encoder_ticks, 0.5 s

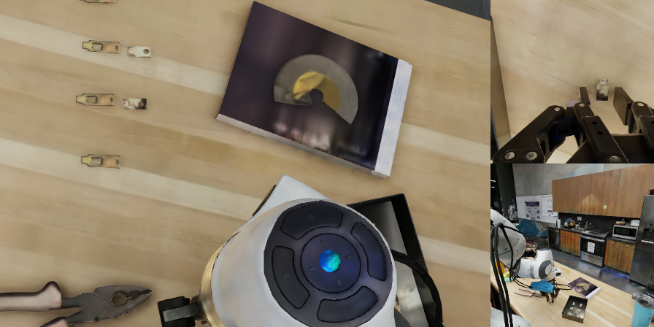R joints 11 -25 -2 -163 -7 139 4, 347 42 23, 1 -7 -100, -17 98 -7, 31. Camera 297 206 695, 27 -27 -92, -7 -96 26
2175,1760,2020,193,1970,3626,2095,31

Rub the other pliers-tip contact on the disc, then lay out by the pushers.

2184,1752,2008,183,1979,3635,2066,32
